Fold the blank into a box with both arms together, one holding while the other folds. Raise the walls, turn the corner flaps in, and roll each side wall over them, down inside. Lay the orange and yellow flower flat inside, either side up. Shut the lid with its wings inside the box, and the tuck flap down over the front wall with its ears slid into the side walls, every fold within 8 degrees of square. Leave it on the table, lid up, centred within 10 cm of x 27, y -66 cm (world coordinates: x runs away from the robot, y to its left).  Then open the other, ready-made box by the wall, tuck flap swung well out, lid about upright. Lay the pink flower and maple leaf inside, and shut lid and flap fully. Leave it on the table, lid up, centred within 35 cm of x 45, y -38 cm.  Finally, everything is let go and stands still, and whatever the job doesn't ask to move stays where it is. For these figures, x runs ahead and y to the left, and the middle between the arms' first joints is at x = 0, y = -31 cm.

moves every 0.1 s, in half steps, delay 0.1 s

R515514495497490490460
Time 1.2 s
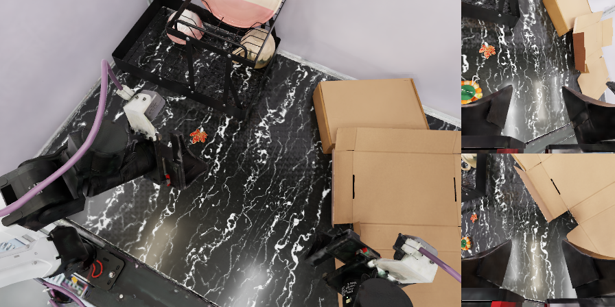C570 R550647257524555580583531453086 L479641297566553554575451456087

R530526492494480479460
R543538488492472470460
R543530492494464465486
R539524498496458462490
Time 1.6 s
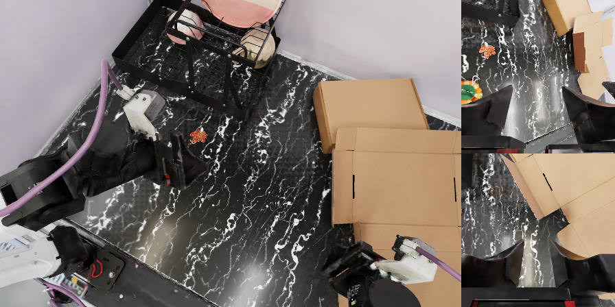C570 R556654253524559577588521457036 L479641297566553554575451456087

R538520501498454461500
R538522501499452458500
R538520501499452458500
R536528513501454462500
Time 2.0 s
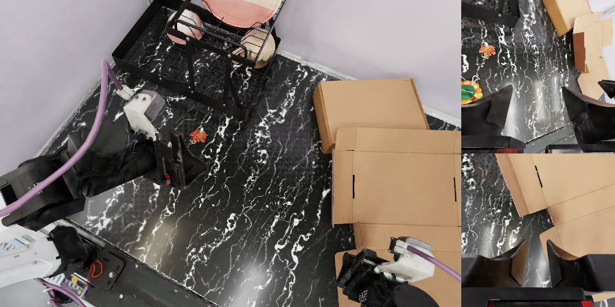C570 R563660251521561577595507469034 L479641297566553554575451456087

R530532525503458465500
R525534532504464471500
R519528533505470475500
R517514534509476478500
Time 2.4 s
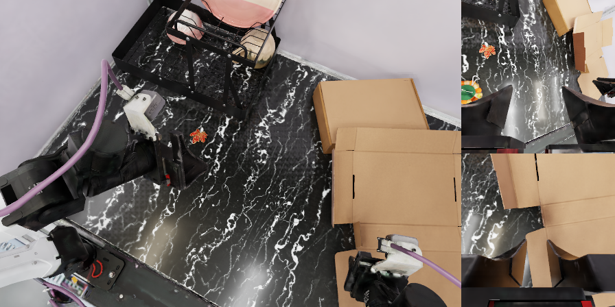C570 R568670251515563576599493486034 L479641297566553554575451456087

R517502534511480481500
R515500530510484484500
R515500526509486487500
R512502523508488489500
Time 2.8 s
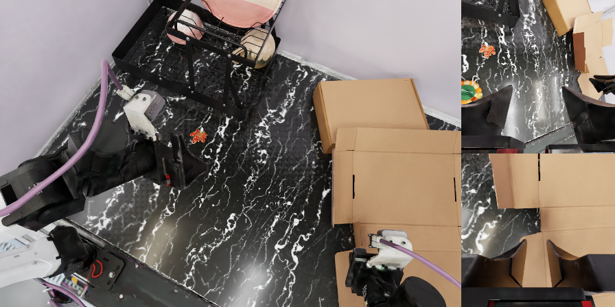C570 R569673253514562577599488493034 L479641297566553554575451456087

R511502521508490489500
R510502520507490492500
R509502518507490492500
R508496516507492492500
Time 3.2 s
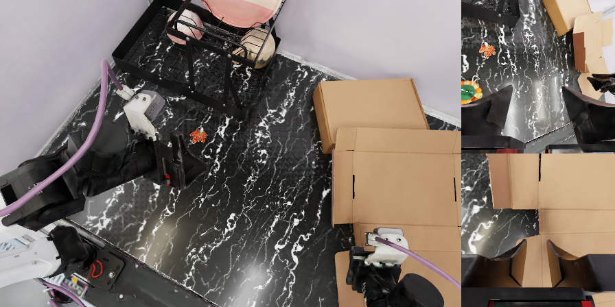C570 R571675255513561578599485496034 L479641297566553554575451456087

R504492513508494494500
R504490512506496495500
R504490512507496496500
R503490510507496496500
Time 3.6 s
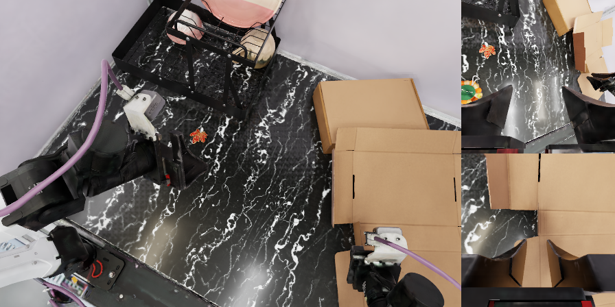C570 R571676255513561578599484497034 L479641297566553554575451456087

R503490510507496496500
R502492508505496497500
R501494506
R502496504
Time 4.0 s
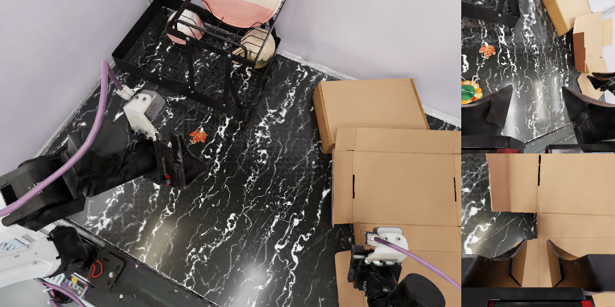C570 R571675256512559580598482498034 L479641297566553554575451456087

R501500502
hold
hold
hold
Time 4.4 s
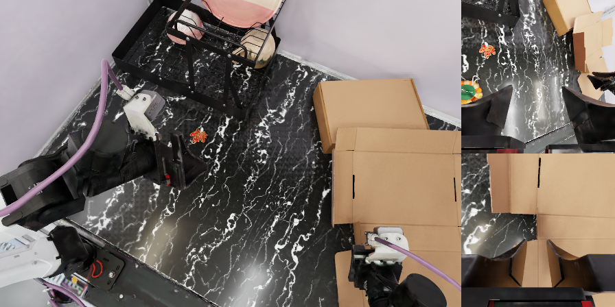C570 R572674257512558581598482498034 L479641297566553554575451456087

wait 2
R502510513499500503500
R504516525
R505520533498502505500
R504506530
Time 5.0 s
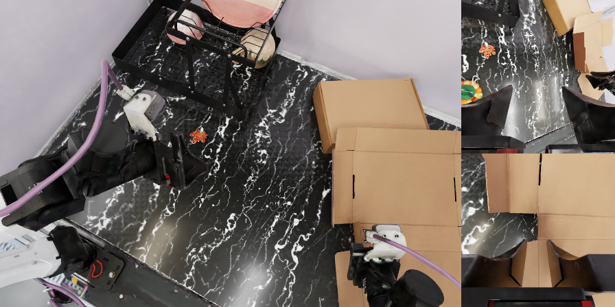C570 R572679257511562578599484499034 L479641297566553554575451456087

R505490533507502501500
R507480537512502501500
R506480539512502501500
R506482539510502502500
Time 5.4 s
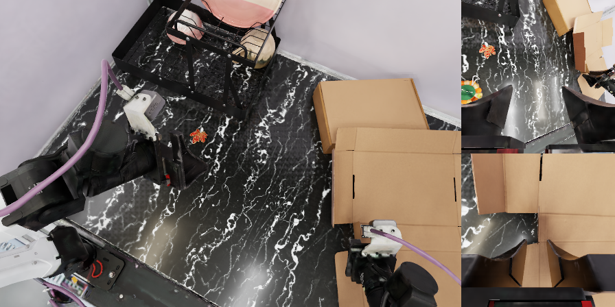C570 R572682259510562577599485499034 L479641297566553554575451456087

R504480540510502502500
R505478542510502502500
R504478540510502502500
R501476533510500502500
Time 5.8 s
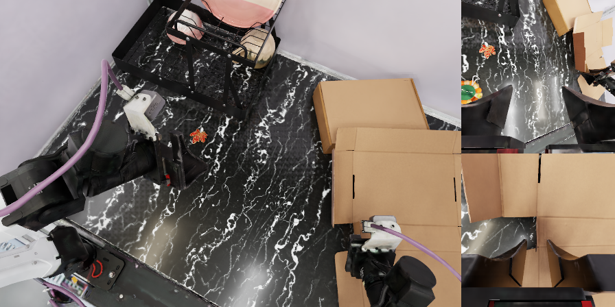C570 R573684261510563577599486498034 L479641297566553554575451456087

R499474530510500502500
R499472525509500500500
R498474523507500501500
R498474523507500501500
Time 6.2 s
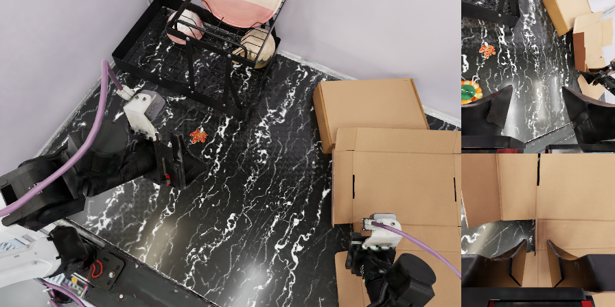C570 R574684262510562578599486498034 L479641297566553554575451456087

R498474523507500501500
R496480520505500502500
R496490509
R496498502
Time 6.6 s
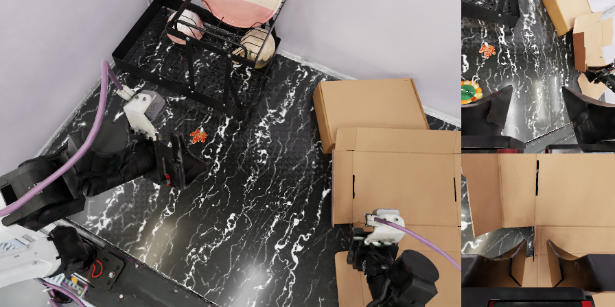C570 R574680265510559580599486498034 L479641297566553554575451456087

hold
hold
hold
hold
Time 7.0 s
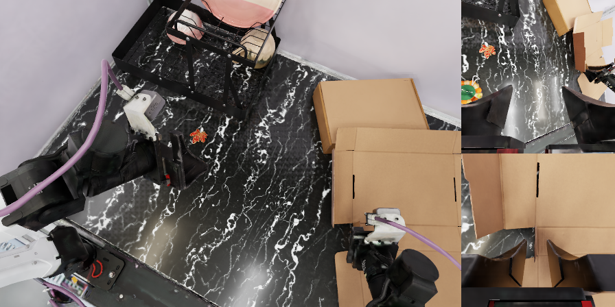C570 R574680265510559580599486498034 L479641297566553554575451456087

hold
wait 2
R499502498500500500466 L500500500500500500460
R500502500500500500466 L500500500500500500460
R500500500502500499478 L500500500500500500460
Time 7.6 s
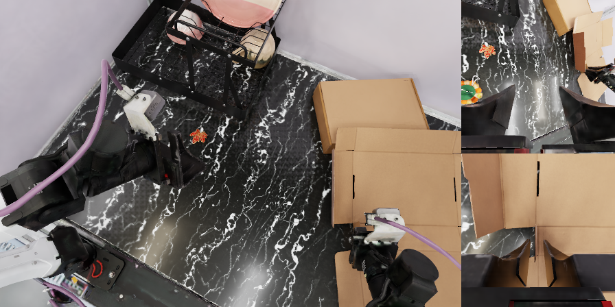C570 R573680265510560580599487498012 L479641297566553554575451456063

L500500500500500500483
L500500500500500500488
hold
hold
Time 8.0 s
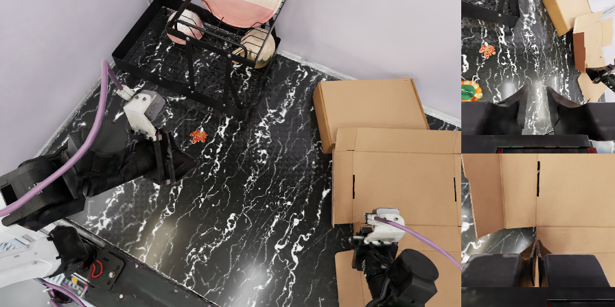C570 R573680265510560580599487498001 L479641297566553554575451456033

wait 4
R480500501496500502499 L504506494506496504500
R460500504492500502499 L507514487511490508500
R433498513487506504499 L509524482518482513500
R422498519484514508499 L510524484523476515500
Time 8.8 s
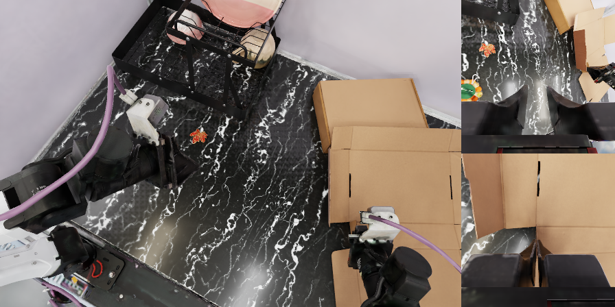C570 R568681267508560579599486500001 L481643294564554555577455454033

R443494515484516508499 L503516501521472512500
R449498514484524508499 L502516508525468510500
R451504513481528507499 L501514511527464509500
R452508511481526507499 L502512508526468507500
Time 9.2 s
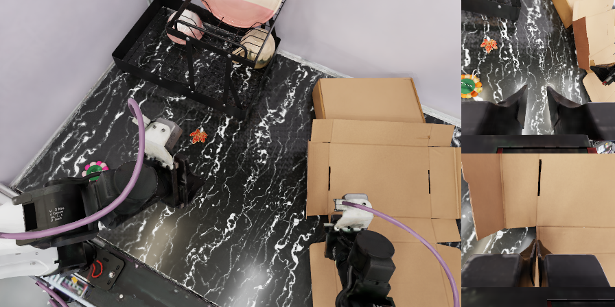C570 R557679271508563577599489498001 L482647290557554563582465455033

R449508510483526506499 L504512503526470507500
R460510504485526505499 L500508509525468505500
R462508505487526504499 L498506510525468505500
R476502505490522503500 L497502508520474504500
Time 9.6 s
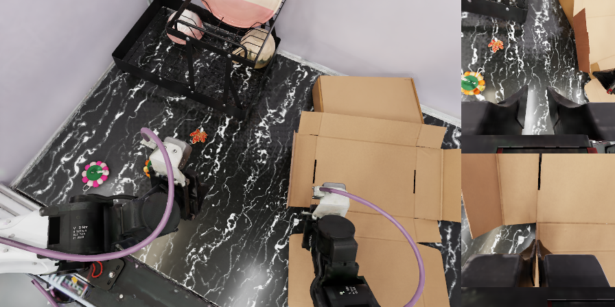C570 R545680274511568572599493492001 L484652287547550573588477459033

R486498507494522501500 L495496512518476500500
R491496504496520500500 L495490512517478498500
R489498505496518500500 L497492508516480501500
R491496504496516500500 L498494505514482502500
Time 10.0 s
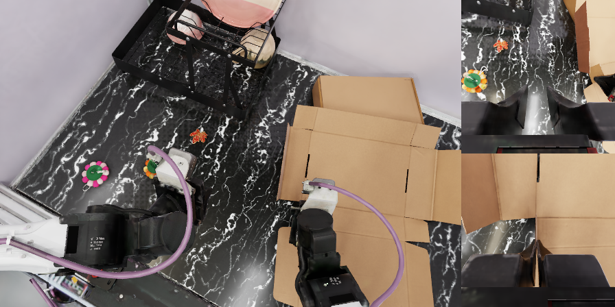C570 R541680275514569571599495486001 L485654286541547578591481464033

R494496505495514498500 L497490508514484502500
R496496504496514497500 L497484508513484500500
R496498504496512497500 L499480507513484498500
R495498503496512497500 L501480506513486498500
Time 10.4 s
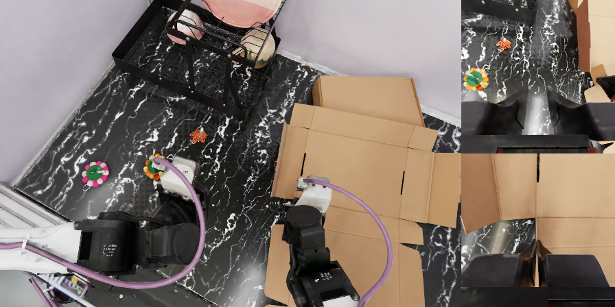C570 R538680276515569571599496484001 L485656286537546581593485466033

R501496502496512497500 L501478506512488496500
R505496502496510496500 L500474509510488497500
R509496500496508496500 L498472510509490496500
R513496500496508496500 L499474512509490496500
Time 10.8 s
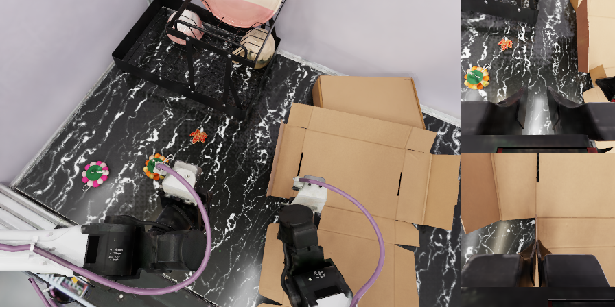C570 R536680276515569571598496482001 L485656285535545582594486468033

R513496500496508496500 L500474509507492496500
R513496500496508496500 L500474509507492496500
R511498499496506496500 L502478508507494496500
R510500497497506495500 L500486504506496499500
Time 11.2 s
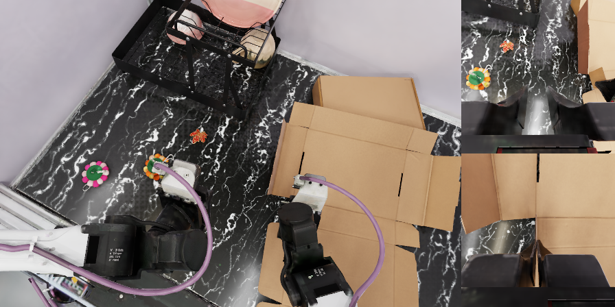C570 R536679277517569570598496481001 L485654286534543584594485470033

R509502496 L497496504
R505502497
hold
hold
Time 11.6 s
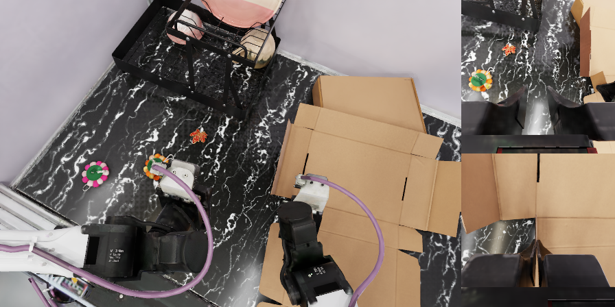C570 R538680276520570569597493478001 L485653287532540586595486471033

hold
hold
R496500502501498502518
R498500501501498502518
R498500501501498502516
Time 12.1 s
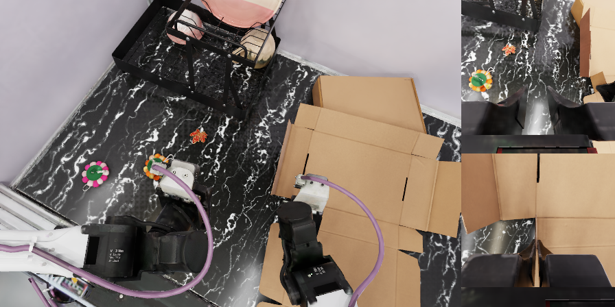C570 R538680276520570569597493478016 L485653287532540586595486471033

hold
hold
hold
hold
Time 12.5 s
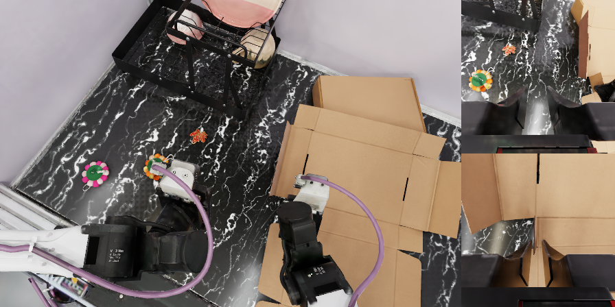C570 R538680276520570569597493478018 L485653287532540586595486471033

R496476493
R495452485
R494428479
R490406476
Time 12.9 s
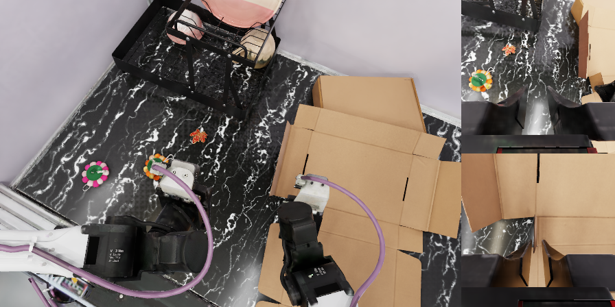C570 R538677275520570568597493479018 L485653287532540586595486471033

R505414455502496508500 L514504493
R523440430499494512500 L526508489502500499500
R541462408495490516500 L537510484504498498500
R539488420491492513500 L529508486
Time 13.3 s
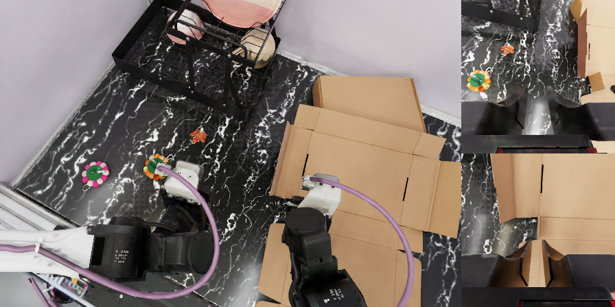C570 R537663272515566574598500481018 L487654286532541585595488470033

R537500417488488513500 L530502489505494493500
R530504416487482515500 L530498492507492492500
R536504402488480517500 L536498491507492492500
R529500419491484513500 L525498492508494494500
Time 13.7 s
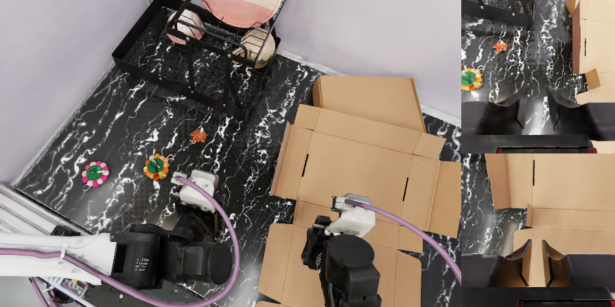C570 R544658263507566575598508483018 L492656283532541585595489470033

R520502419492480515500 L533502490508492494500
R516514416489476519500 L542502486511492495500
R524520401488476521500 L557506480513490494500
R515520419491480518500 L538506486512492496500
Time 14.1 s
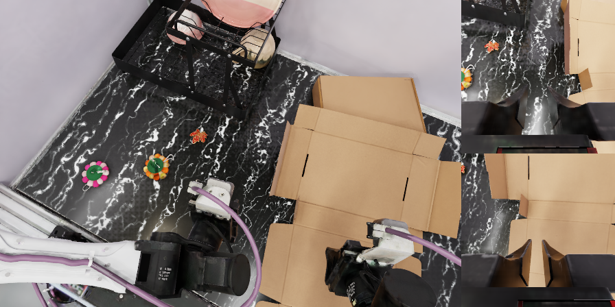C570 R551653253500564577598516486018 L500658280532538587595488470033

R500520420494474519500 L538508486512490496500
R496528419493468521500 L546506484513490496500
R507530407494470528500 L567508478515488495500
R502524423494474523500 L548512480514490497500
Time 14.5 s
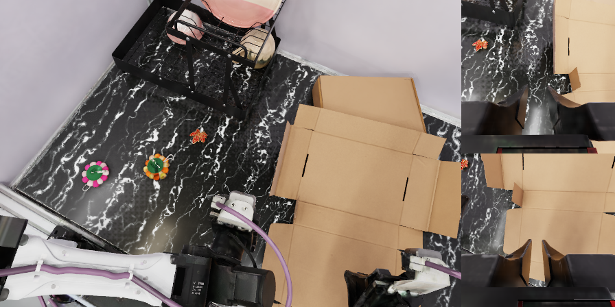C570 R560653241494564577596524488018 L511660276531535589595488472033

R485518429499468525500 L545512482515490499500
R477506436502464526500 L543508483517490498500
R488496430506468526500 L561508479519490497500
R488488448506474521500 L543510483515492499500
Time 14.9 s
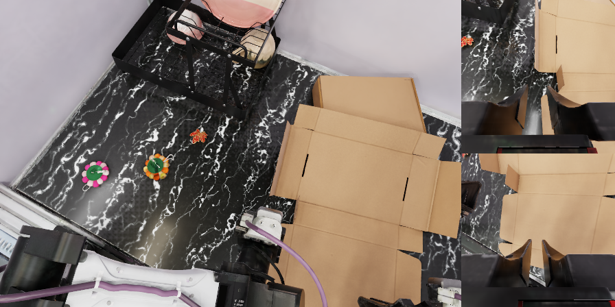C570 R565655231485565575594532491018 L522663272529531591596488474033

R476482456510470520500 L538514483517492503500
R471480461512472519500 L538512486517492503500
R480472461513478518500 L550508484518492500500
R482474469513484518500 L534512488517492503500
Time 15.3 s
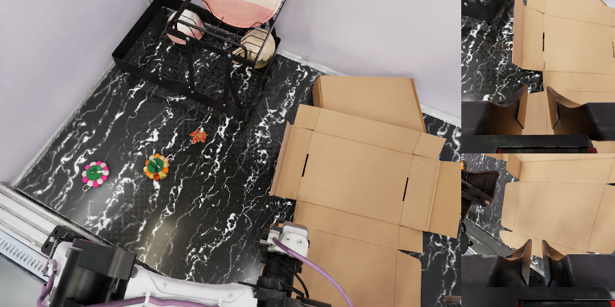C570 R567655224475564573592538499018 L533667268527527593596487476033

R470476484512484514500 L508520503516494505500
R464476496513488512500 L492522515513496504500
R467478501512492510500 L484520521511496504500
R472478503511496513500 L485524523511498504500
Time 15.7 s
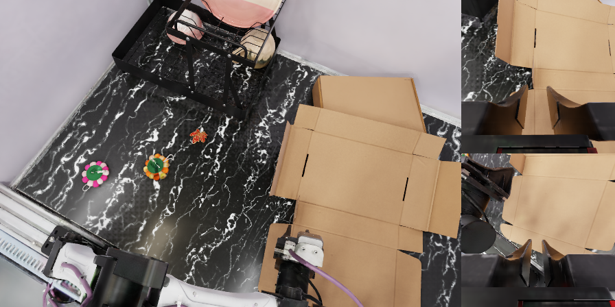C570 R567655221470562572592539504018 L536670267525525593597488477033

R475478504511498513500 L486522521509498504500
R478478504509500513500 L487522522510498506500
R479482504508500512500 L489516523509498504500
R486486503504502509500 L487518524509496504500
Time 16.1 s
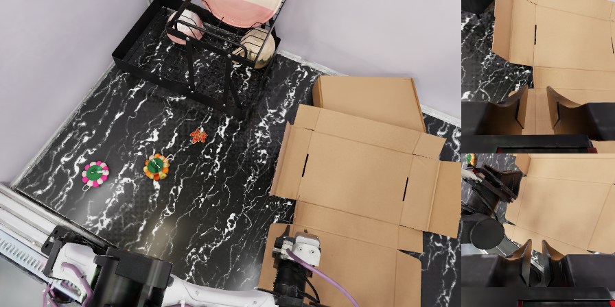C570 R565653222467559574591541507018 L537673267526524593596487476033

R489492501502502508500 L486524525510496506500
R496496500 L485518523508496507500
L483518520509498509500
L480516519510498511500
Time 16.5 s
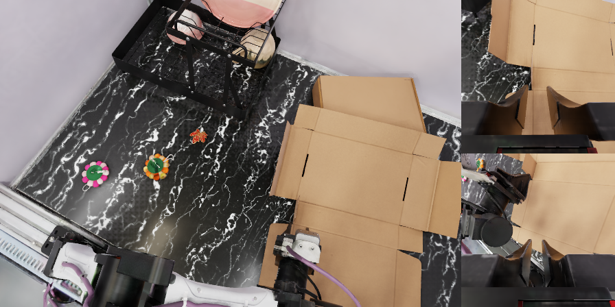C570 R564652222466557575589544508018 L537674268526524593596486477033

L479516515510498511500
L480510514509498509500
L479510515509496509500
L480508514508496507500
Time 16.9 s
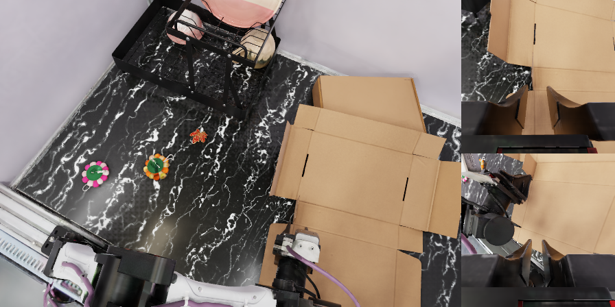C570 R564652222466557575589544508018 L537676269526524594596488476033

L488500513506498504500
L490502507
L495502503
L504492498
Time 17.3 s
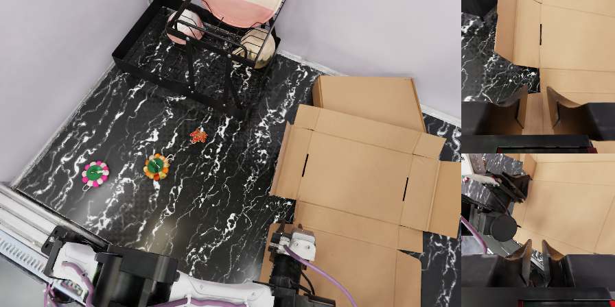C570 R564652222466557575589544507018 L534678271524521595597492477033

L505490497
L505490497
L505492497
L504492498
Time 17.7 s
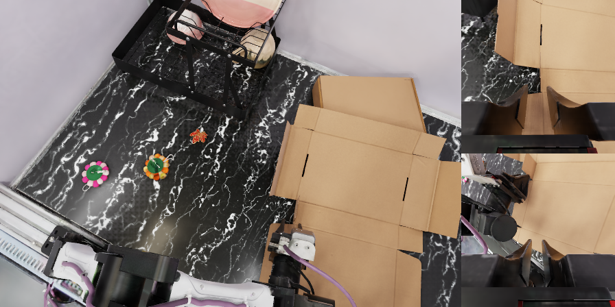C570 R564652222466557575589544507018 L534678271524521595597492477033

L504492498
L504492498
L501492497
L501492497
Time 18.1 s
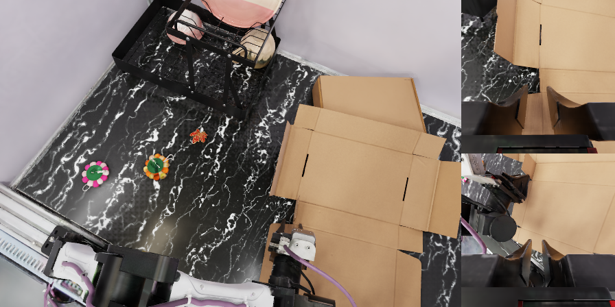C570 R564652222466557575589544507018 L534677271525521595597492477033

L502494499
L502494499
L502494499
L502494499
L502494499
L502494499
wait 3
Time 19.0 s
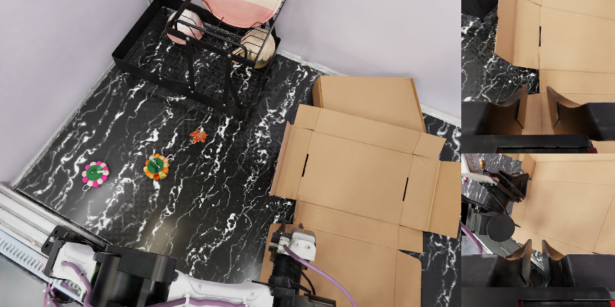C570 R564652222466557574589544507018 L535676271525521595597491477033

hold
L506504513
L511504526500498500500
L512506534
L507508532
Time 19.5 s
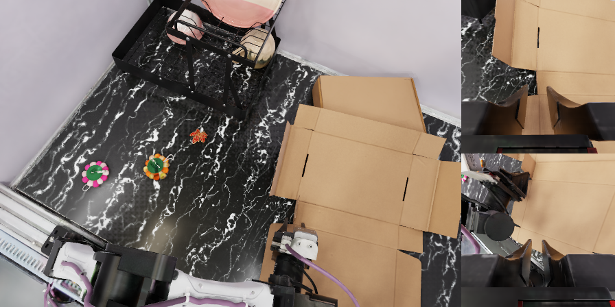C570 R564652222466557574589544507018 L536676272525521595597490477033

L504512527
L504514521
L503514519
L504512521499500503500
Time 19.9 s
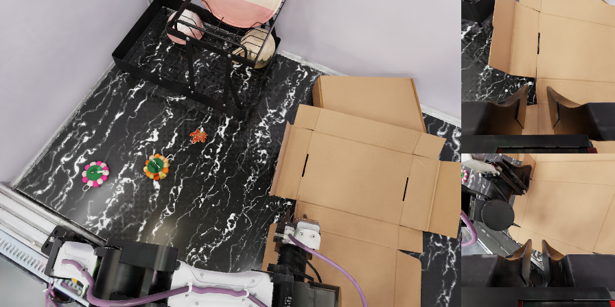C570 R564652222466557574589544507018 L537676276524520595597491478033

L504512522
L505514520
L504516516
L500518509
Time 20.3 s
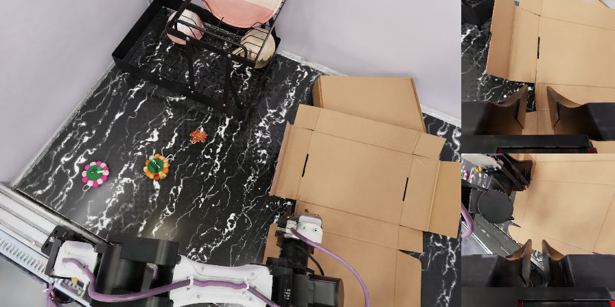C570 R564652222466557574589544507018 L538675279523519596597490479033

L498520505
L496520502
L496520502
L496520502
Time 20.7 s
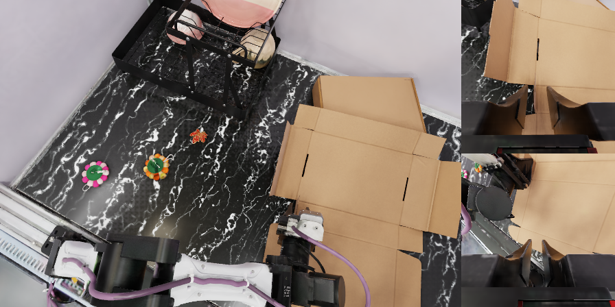C570 R564652222466557574589544507018 L539675280523518596597490479033

L496518502
L498512501
L500508500
L500504500
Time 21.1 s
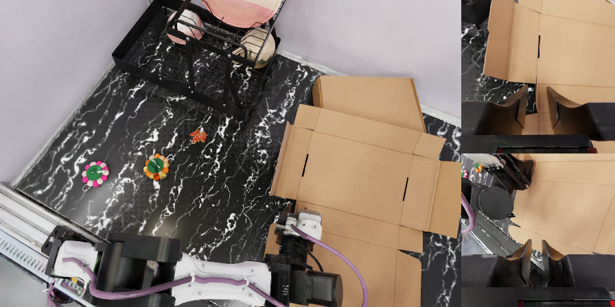C570 R564652222466557574589544507018 L538677280523520595597491478033

hold
hold
hold
R500500500500500500482 L498502501502498499467
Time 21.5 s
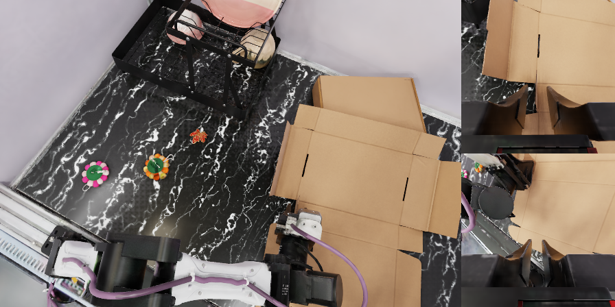C570 R564652222466557574589544507018 L538677280524521595597491478033

R500500500500500500482 L498502501502500499467
R500500500500500500489 L500502500502500499479
hold
hold
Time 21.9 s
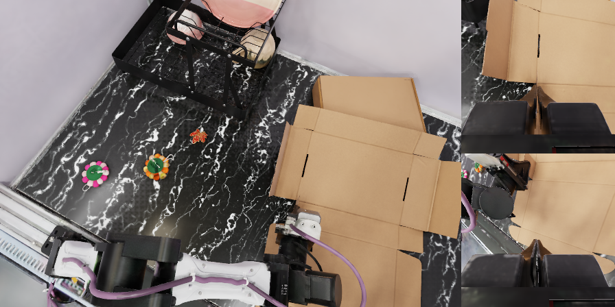C570 R564652222466557574589544507000 L538678280524520595597491478001

hold
hold
hold
hold
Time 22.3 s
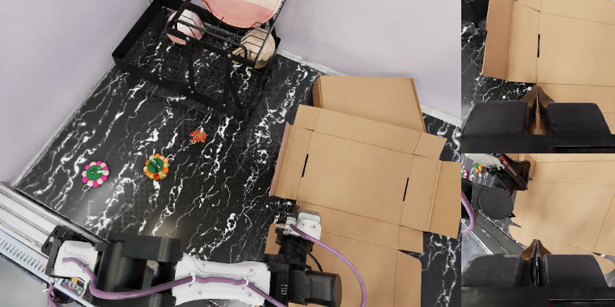C570 R564652222466557574589544507000 L538678280524520595597491478001

hold
L481498512495502503500
L464498522487506504500
L449496532479508508500
